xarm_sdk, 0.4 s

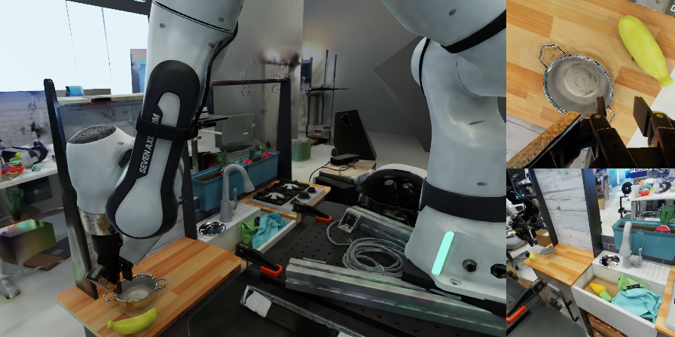R 548 294 94, 20 -14 -97, -33 92 -20, 30. Camera 4 569 509, 57 -77 -29, -81 -59 0
arm.set_servo_cartesian([547.6, 294.0, 94.3, -168.4, 8.0, -158.8])
arm.set_gripper_position(299)

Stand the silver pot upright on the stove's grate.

arm.set_servo_cartesian([563.1, 297.9, 87.7, -167.7, 7.9, -163.7])
arm.set_gripper_position(301)
